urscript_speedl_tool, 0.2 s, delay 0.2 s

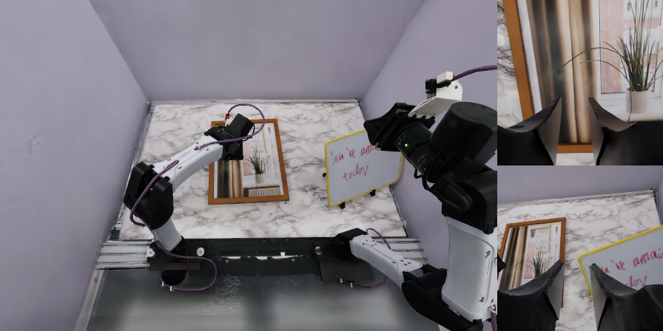R 304 397 341, -8 26 96, 98 17 4, 31. L -63 722 458, -3 82 57, 100 2 3, 31. Camera 853, 0 87 49, 100 0 0

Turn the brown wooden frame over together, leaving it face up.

speedl(in_tool([0.000, 0.000, 0.000, 0.00, 0.00, 0.00]), a=5) # right
rq_move(162) # right
speedl(in_tool([0.014, -0.121, -0.153, -0.03, 0.32, 0.00]), a=5) # left
rq_move(165) # left
